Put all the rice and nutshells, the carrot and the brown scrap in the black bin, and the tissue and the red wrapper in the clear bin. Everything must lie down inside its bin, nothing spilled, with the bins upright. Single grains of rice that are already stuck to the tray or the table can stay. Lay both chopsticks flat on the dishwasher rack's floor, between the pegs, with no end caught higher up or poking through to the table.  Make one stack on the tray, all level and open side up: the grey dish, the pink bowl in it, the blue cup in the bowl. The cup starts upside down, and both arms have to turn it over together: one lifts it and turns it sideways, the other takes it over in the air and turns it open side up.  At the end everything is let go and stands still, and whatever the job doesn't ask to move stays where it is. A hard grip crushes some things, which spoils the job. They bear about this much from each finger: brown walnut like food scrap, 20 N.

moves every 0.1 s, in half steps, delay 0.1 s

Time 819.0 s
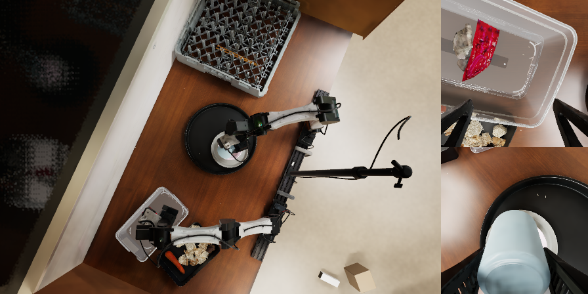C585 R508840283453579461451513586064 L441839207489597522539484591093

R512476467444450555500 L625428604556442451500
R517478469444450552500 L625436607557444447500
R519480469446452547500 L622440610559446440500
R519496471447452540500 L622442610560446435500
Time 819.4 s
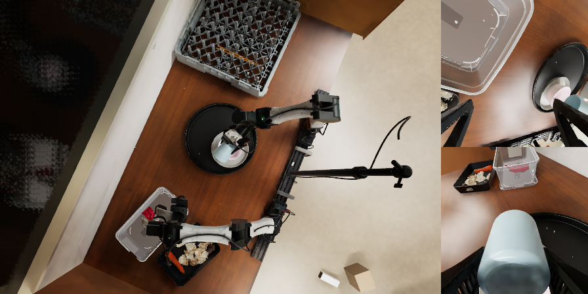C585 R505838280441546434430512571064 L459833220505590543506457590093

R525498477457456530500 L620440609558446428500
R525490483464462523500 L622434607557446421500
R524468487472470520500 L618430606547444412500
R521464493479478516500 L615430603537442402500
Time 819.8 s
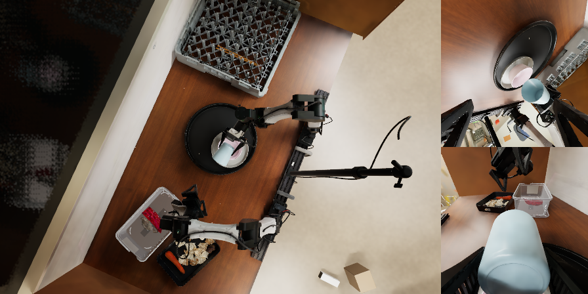C585 R505836277446515417416502554064 L478829234522571566464443574093

R518478498487486504500 L616428602528442402500
R514492503493490496500 L617428597521442404500
R510500507497494494500 L589446589516452423500
R507500507 L566466581512464436500
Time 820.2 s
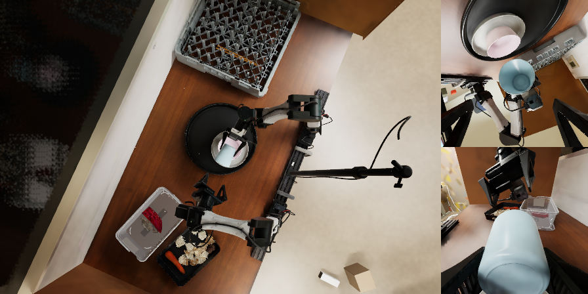C585 R506832275452507413413501548064 L495824249529552580426459554093

R506500508 L539484563509476450500
R503498508 L529490548507484462500
R503498506 L522484527505488474500
R503498503 L521476512505492480500
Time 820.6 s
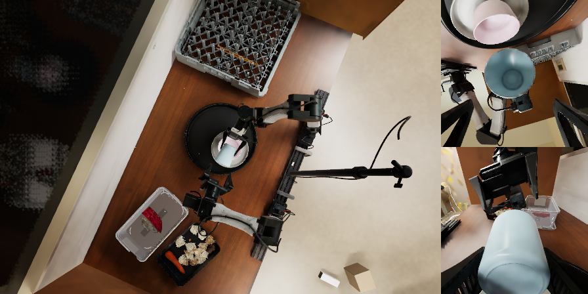C585 R507833276453507412412502548064 L499825259528545585415471543093

L520474505507496487500
L517476505508498491500
L517476505507500493500
L517478505507500496500
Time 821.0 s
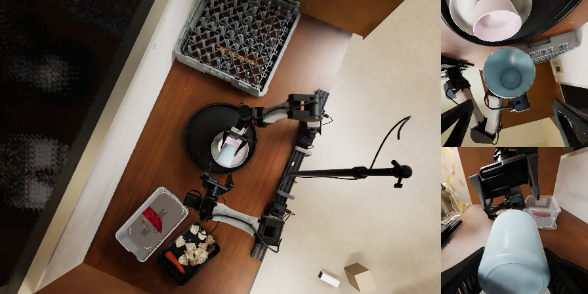C585 R507833276453507412412502547064 L500825259528544585412475541093

L514480505506500497500
L513486504
L506494503
hold
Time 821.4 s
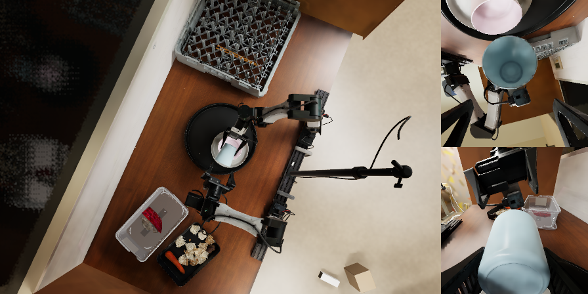C585 R507833276453507412412502547064 L501822260528541587412475540093

hold
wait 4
L504510504
L510516510500500497500
L514528520499500496500
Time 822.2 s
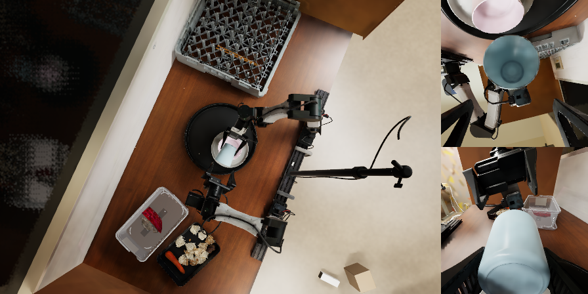C585 R507833276453507412412502547064 L502823260529541587412476541093

L513532527
L512536531
L508540532497498494500
L506538531496496493500
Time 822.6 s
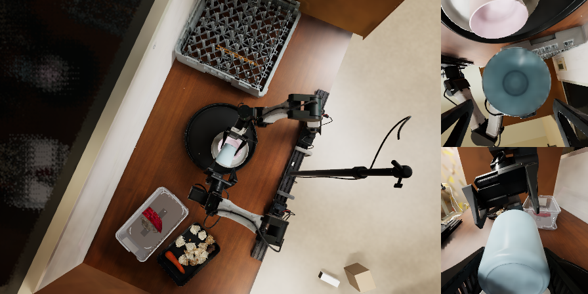C585 R507833276453507412412502547064 L504830266529540587413474542093

L502536530494496494500
L499530524494496494500
L495526517494496497500
L492524509494496497500
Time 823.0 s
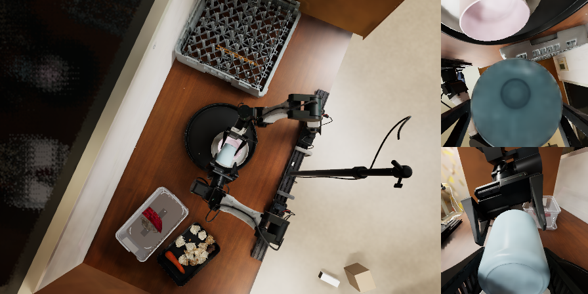C585 R507833276453507412412502547064 L505833271530539587413473541093

L492522503494496497500
L492520500493496499500
L492520500493496499500
L492518500494498500500
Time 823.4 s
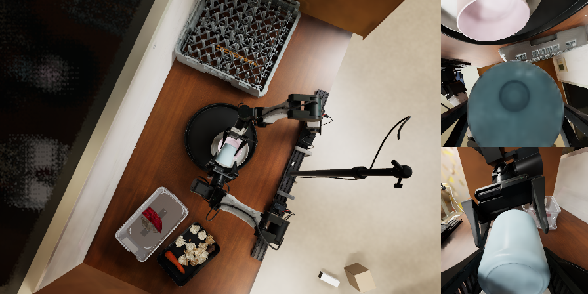C585 R507833276453507412412502547064 L505833271529539587412475541093

L492518500
L494516500
L494510500
L497506500
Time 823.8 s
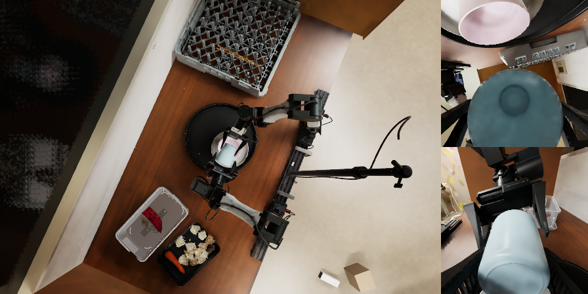C585 R507833276453507412412502547064 L505835271529541587412475541093

hold
hold
hold
hold
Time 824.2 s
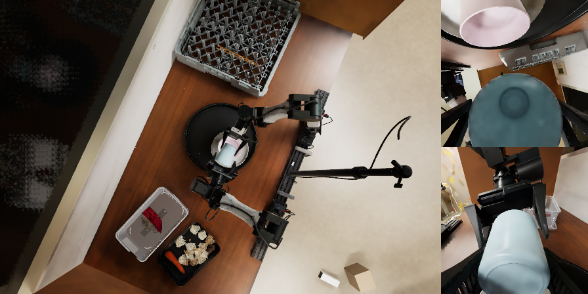C585 R507833276453507412412502547064 L505836271528541587412476541093

L499498501500500500473
L499498501500500500473
L499498501500500500487
L500498500500500500492
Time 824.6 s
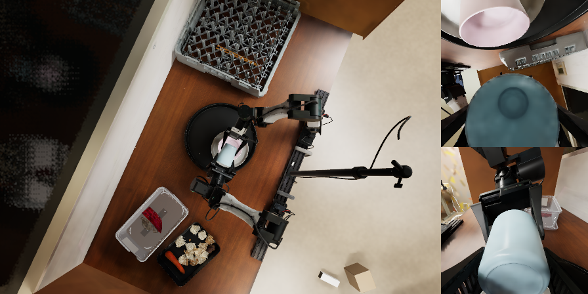C585 R508833276454507412411503546064 L504836271528541587412475541076

L500498500500500500491
L500498500500500500491
R497498500499502501530
R497498500499502501530
R504496510500500500517
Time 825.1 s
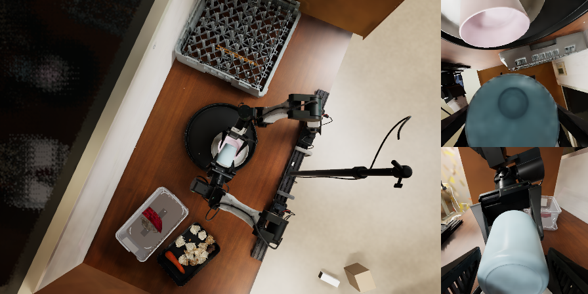C585 R507832276453506412412502547085 L504836271528541586412475541076

R513496518
R526486542500498503500
R538478559502498507500
R552476578503494508500 L500496503500504506490
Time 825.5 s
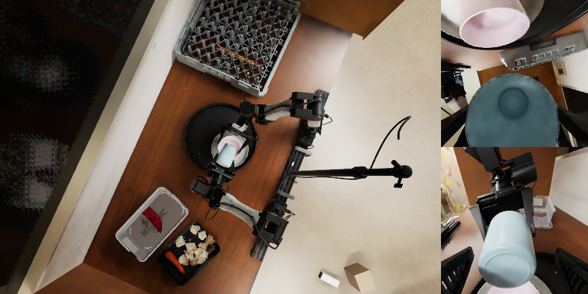C585 R508831282450506414414503550094 L504836271528542586412476541076

R561472587506492511500 L499496504500506511490
R558480593504494513500 L496496510499516527490
R551484594504496515500 L492494514499524541490
R539500580502500510500 L493496518498534559490
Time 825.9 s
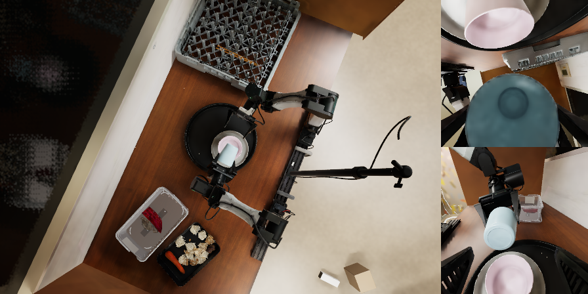C585 R516828302445508417417508556094 L506836272532545583416473546076

R525498566502502513500 L493498518497542572490
R512488545504500515500 L496498518495548579490
R506486531503500514500 L496502516496552585490
R499478516506496520500 L495504514494552586490
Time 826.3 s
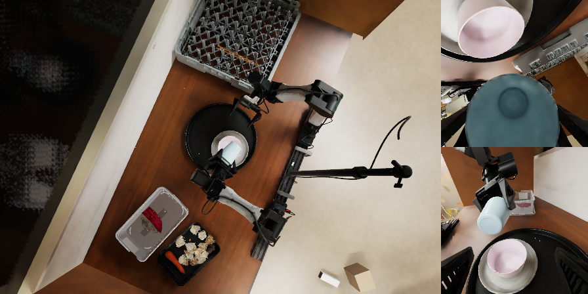C585 R519830312440508421421508561094 L508836275533558574441452564076

R497480506503494514500 L493504513493554588490
R501488499500492506500 L493500513491554589490
R501488499499492504500 L492496511491554589490
R499484499502494510500 L490492510491554589490
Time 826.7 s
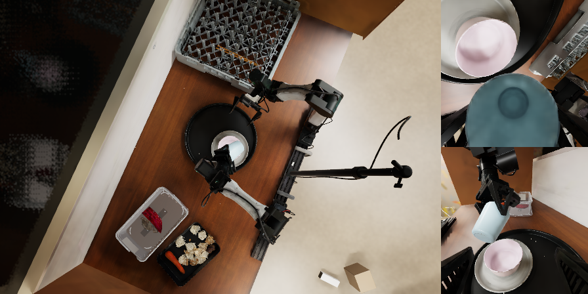C585 R519830312440508421421508561094 L511839278528574562482441579076

R496480501503494511500 L487482510493554591490
R497488500499494504500 L483474512496554593490
R500494500 L482472513497554592490
L482476510496552591490
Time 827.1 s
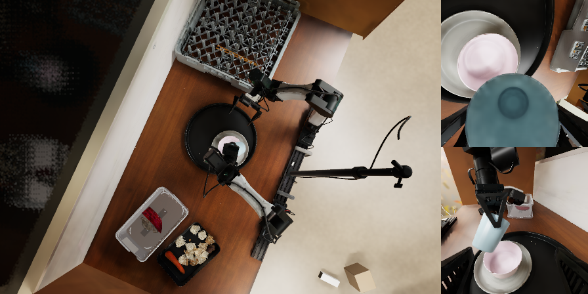C585 R519827312441506419419503559094 L512839281513584553529446579076

L486486506491552589490
R499504501 L490496499487550585490
R497504503 L490498496484550585490
R499504501 L489512495484546579490
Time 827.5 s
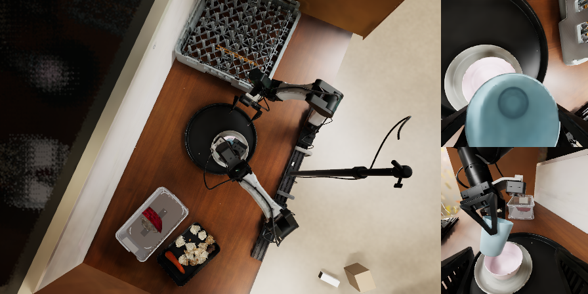C585 R519827312442506419419503558094 L513839285495586550563464568076

R499504501 L489524492484542574490
R497506500 L487544487485530555490
R497506500 L486556483486520540490
R500506500 L484560485490512527490
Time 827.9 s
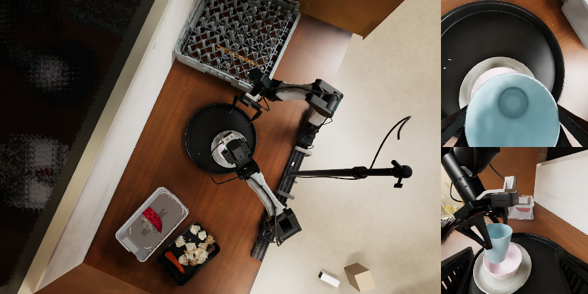C585 R519827312442506419419502558094 L513846286478584549585491552076

L488566486492506517490
L493568487492504511490
L496566487493502507490
L494546492497500509490
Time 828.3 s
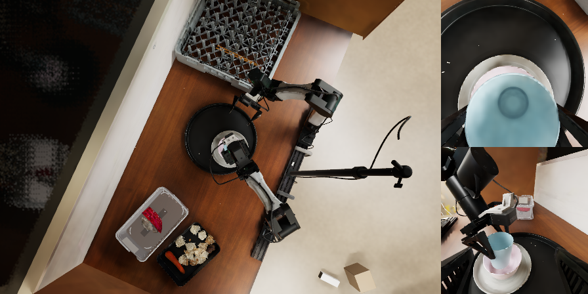C585 R519827312442506419419502558094 L512854286475583550586496550076

L493528493500500508490
L493516493499500507490
L494510492497500506490
L494510492496498504490
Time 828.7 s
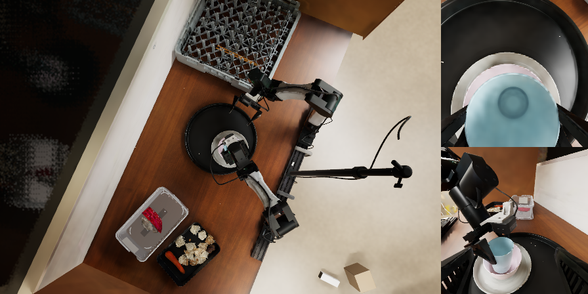C585 R519827312442506419419502558094 L512858286474582551587496550076

L494508492497498506490
L494508492497498506490
L496506493
L497504494
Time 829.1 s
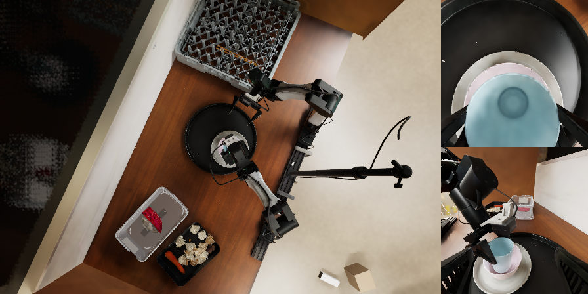C585 R519827312442506419419502558094 L512859285473583550586498550076

hold
hold
hold
hold
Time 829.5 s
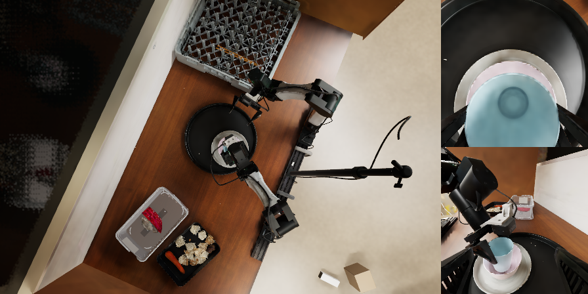C585 R519827312442506419419502558094 L511860285472583549586499551076

hold
L499498501500500500519
L499496501500500500519
L494468509506500503512
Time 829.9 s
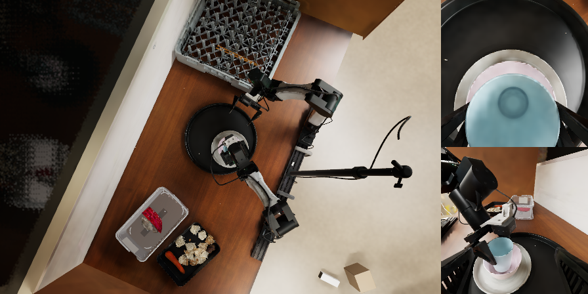C585 R519827312442506419419502558094 L511860285472582549586499551087

L490438516511500505500
L493408513513500507500
L490376516519500510500
L477364500519496510500
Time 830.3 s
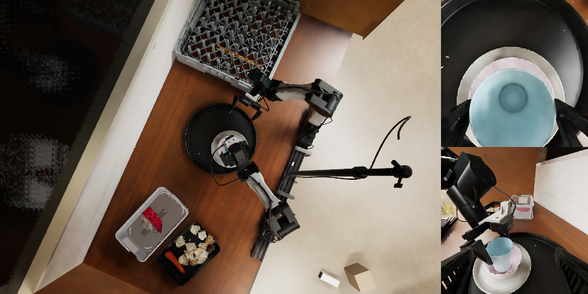C585 R519827312442506419419502558094 L512856284472583548586500550093

L467372482514490508500
L444408451507478504500
L418436429504468501500
L400456414503462500500
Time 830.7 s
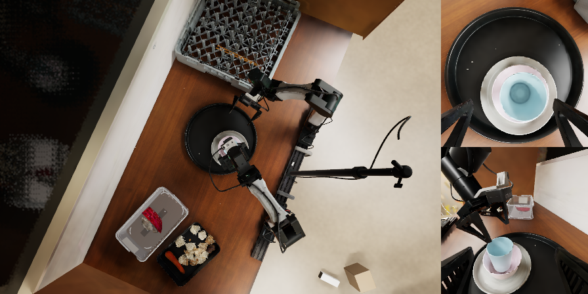C585 R519827312442506419419502558094 L508843278468582547583500556093

L393462412504460501500
L396458418506462503500
L403458425507464504500
L419460440506470506500
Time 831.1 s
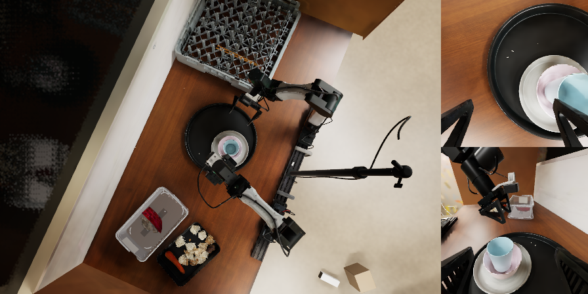C585 R519827312442506419419502558094 L490842260459584536566500575093

L433466451504476504500
L453472468504484501500
L463476478504488501500
L476478490504492501500
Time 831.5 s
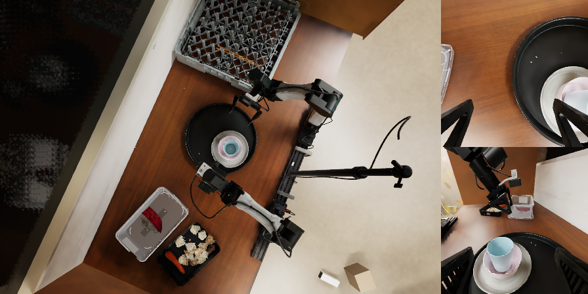C585 R519827312442506419419502558094 L483841254455583532559500581093

L482478496504496501500
L484478499
L486478500
L484478502
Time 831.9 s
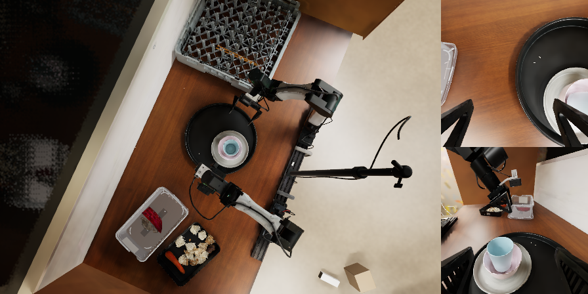C585 R519827312442506419419502558094 L482840253455583532557500582093

L484478502
L487482502
L496492501
hold
